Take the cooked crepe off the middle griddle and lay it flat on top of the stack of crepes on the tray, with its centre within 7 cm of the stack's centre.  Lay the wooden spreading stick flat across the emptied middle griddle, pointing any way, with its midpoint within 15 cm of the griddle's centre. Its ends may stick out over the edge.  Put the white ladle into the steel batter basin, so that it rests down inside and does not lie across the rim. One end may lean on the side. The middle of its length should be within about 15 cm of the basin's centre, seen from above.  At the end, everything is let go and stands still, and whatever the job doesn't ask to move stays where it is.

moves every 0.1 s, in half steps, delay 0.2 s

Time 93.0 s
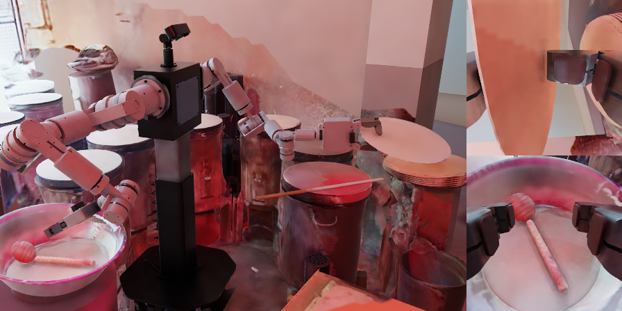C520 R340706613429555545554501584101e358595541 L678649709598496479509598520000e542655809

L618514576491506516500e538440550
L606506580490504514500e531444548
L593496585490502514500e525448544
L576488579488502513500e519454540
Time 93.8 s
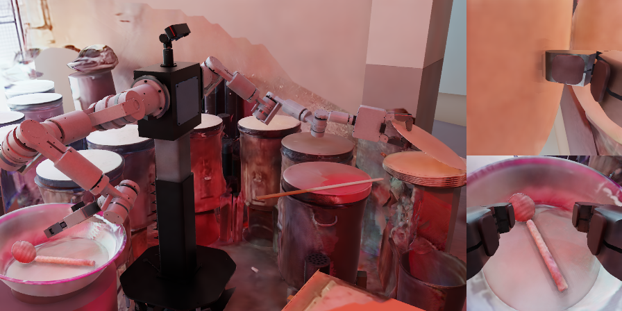C520 R340706613429555545554501584101e358595541 L716652736595513470488599506000e553635826

L506496511e501494504
hold
hold
hold
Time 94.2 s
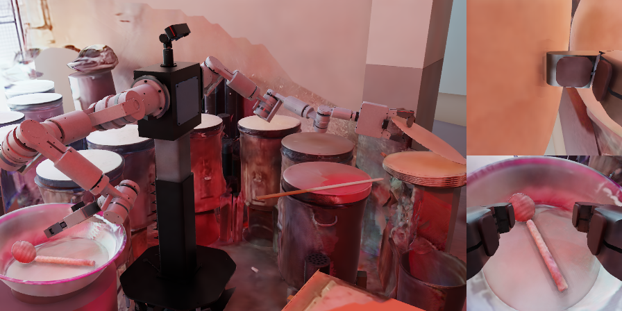C520 R340706613429555545554501584101e358595541 L718651740595513471488599505000e554633828

hold
hold
hold
hold
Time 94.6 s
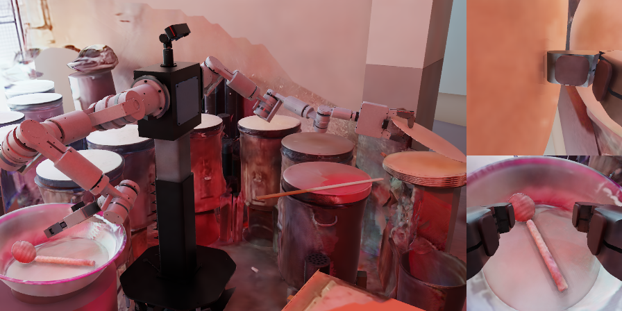C520 R340706613429555545554501584101e358595541 L718651740595513471488599505000e554633828

hold
hold
hold
hold
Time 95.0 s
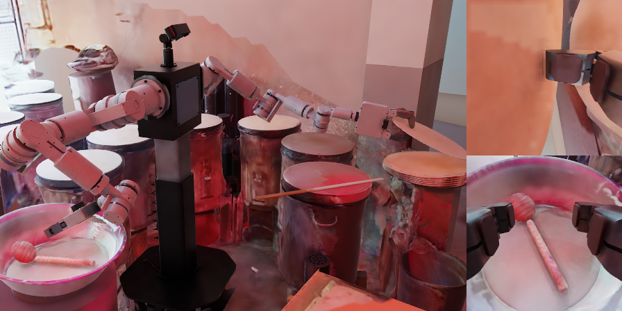C520 R340706613429555545554501584101e358595541 L718651740595513471488599505000e554633828

hold
L503502501e501498497
L505508502500498504500e502494495
L508518504501498508500e505488492
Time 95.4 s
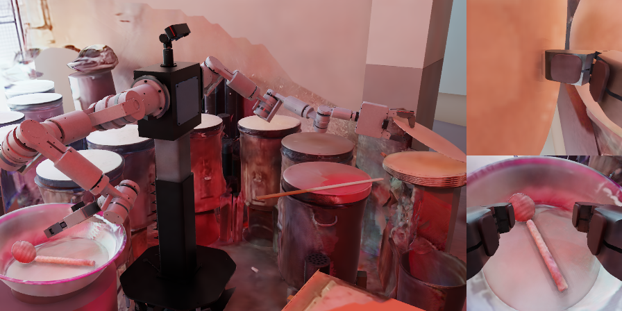C520 R340706613429555545554501584101e358595541 L719651740595513471487599504000e554632828

L509524501502498510500e508484488
L510530503505498513500e510480486
L507534502506500515500e512476485
L507536502504500516500e512472485
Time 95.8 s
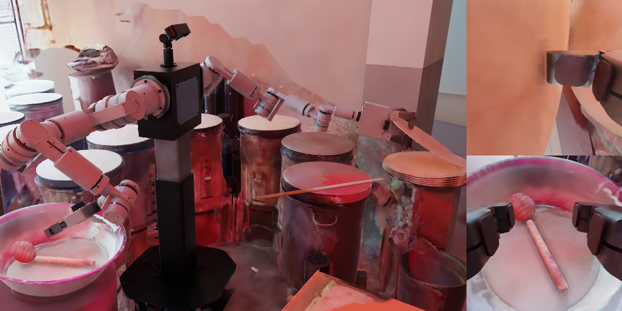C520 R340706613429555545554501584101e358595541 L721656741594521473480598506000e555629826

L504538500504500518500e512470481
L499538498504500518500e511470479
L496536495504500516500e510470481
L493534494506502515500e508470482
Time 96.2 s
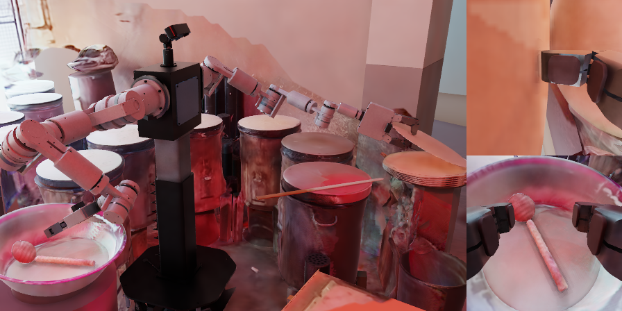C520 R340706613429555545554501584101e358595541 L721664742590534474468594509000e558623823

L493530492505502513500e507474485
L493522492502502510500e506480487
L493514494501502508500e504484492
L497508497e502490495
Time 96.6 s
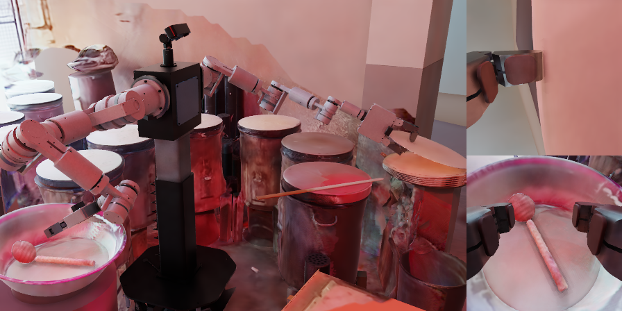C520 R340706613429555545554501584101e358595541 L720671740586543474458590512000e559619820

Le501496497
hold
hold
hold
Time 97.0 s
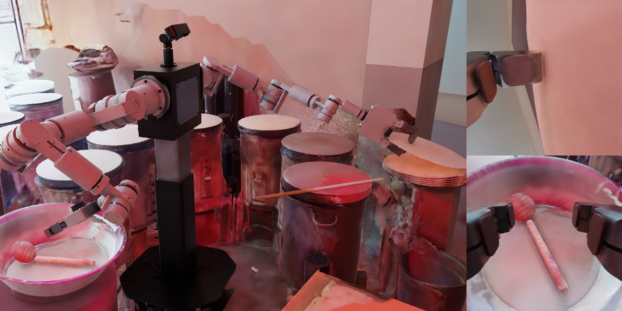C520 R340706613429555545554501584101e358595541 L719673740585545474457589512000e560617819

hold
hold
hold
hold
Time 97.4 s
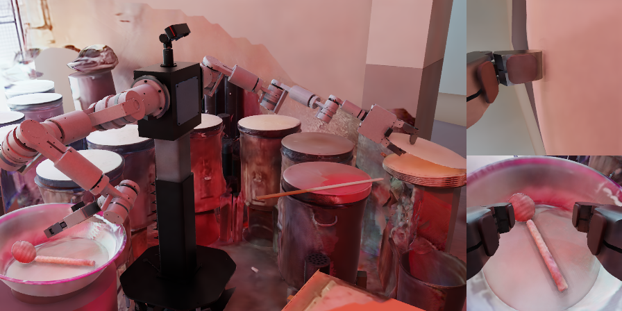C520 R340706613429555545554501584101e358595541 L719673740585545474457589512000e560617819

hold
hold
hold
hold
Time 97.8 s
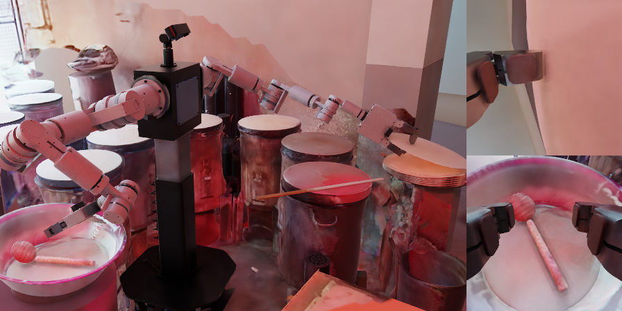C520 R340706613429555545554501584101e358595541 L719673740585545474457589512000e560617819

hold
hold
hold
hold
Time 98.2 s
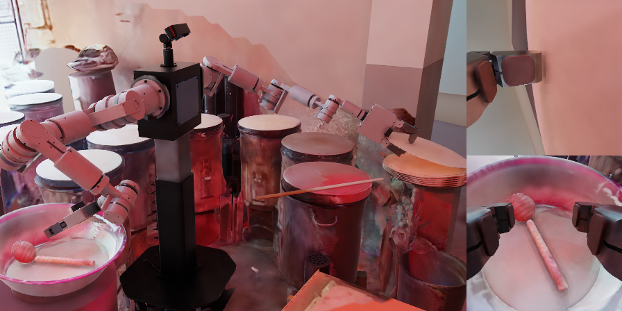C520 R340706613429555545554501584101e358595541 L719673740585545474457589512000e560617819

hold
hold
hold
hold
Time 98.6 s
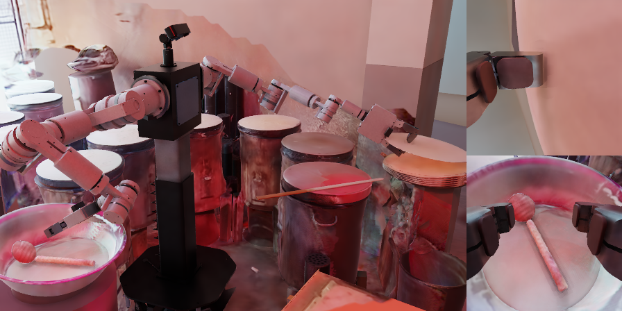C520 R340706613429555545554501584101e358595541 L719673740585545474457589512001e560617819

hold
hold
hold
hold
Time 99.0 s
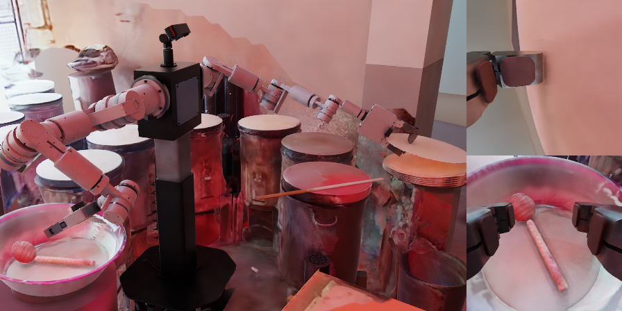C520 R340706613429555545554501584101e358595541 L719673740585545474457589512000e560617819

hold
hold
hold
hold
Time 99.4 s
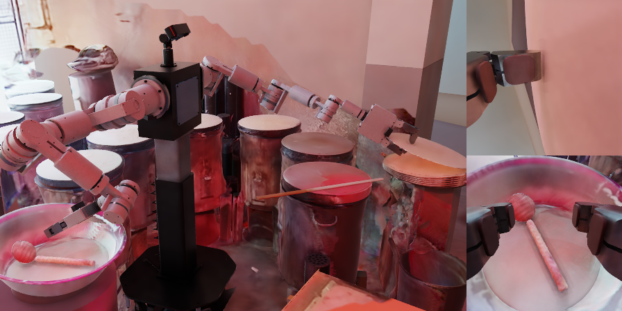C520 R340706613429555545554501584101e358595541 L719673740585545474457589512000e560617819

hold
hold
hold
hold
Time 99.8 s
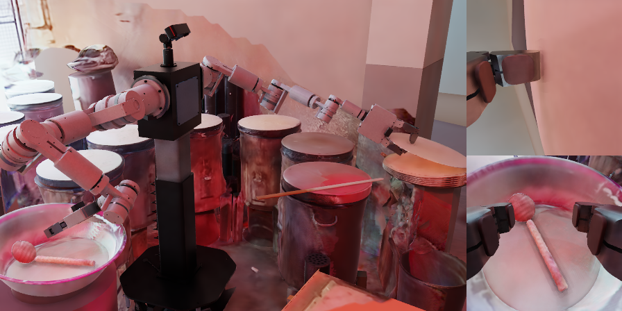C520 R340706613429555545554501584101e358595541 L719673740585545474457589512000e560617819

hold
hold
hold
hold
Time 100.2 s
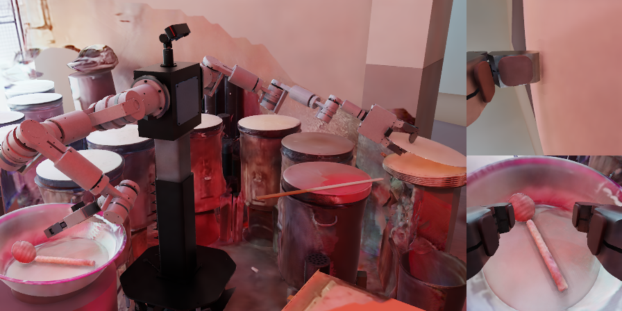C520 R340706613429555545554501584101e358595541 L719673740585545474457589512000e560617819

hold
hold
hold
hold
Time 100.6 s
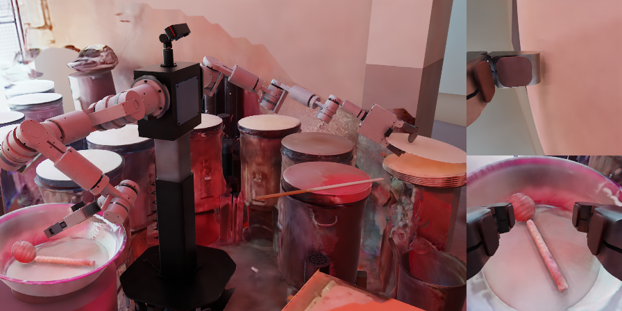C520 R340706613429555545554501584101e358595541 L719673740585545474457589512000e560617819

hold
hold
hold
hold
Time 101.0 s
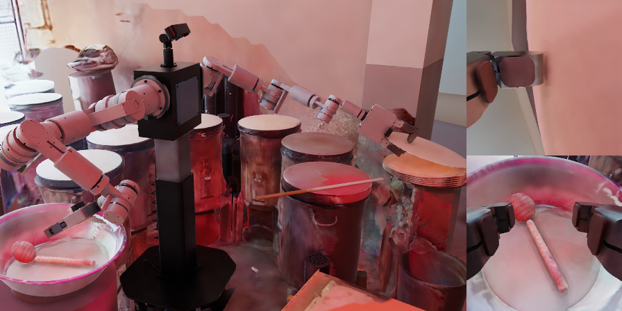C520 R340706613429555545554501584101e358595541 L719673740585545474457589512000e560617819

hold
hold
hold
hold
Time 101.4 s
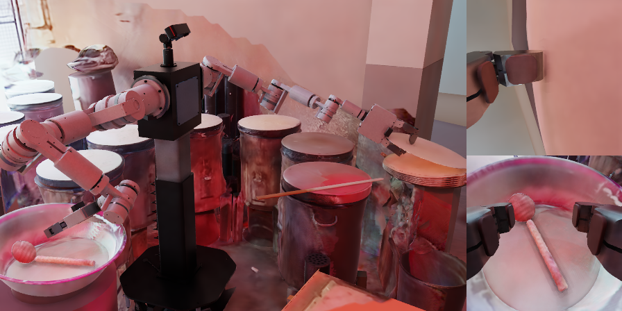C520 R340706613429555545554501584101e358595541 L719673740585545474457589512000e560617819

L489498504503500508526
L479496508506500515526
L479486506506502517540
L477488506504502518525e504474482
